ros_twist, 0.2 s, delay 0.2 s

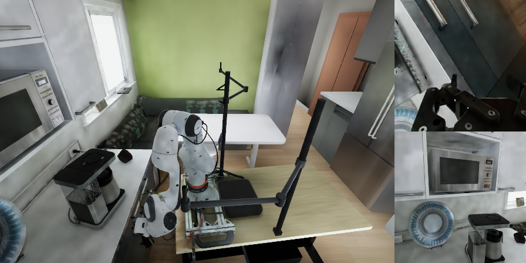R 341 274 -3, 58 -32 -75, -49 59 -64, 87. Camera 79 891 976, -8 -86 -50, -100 9 0

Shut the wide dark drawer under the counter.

finished: true
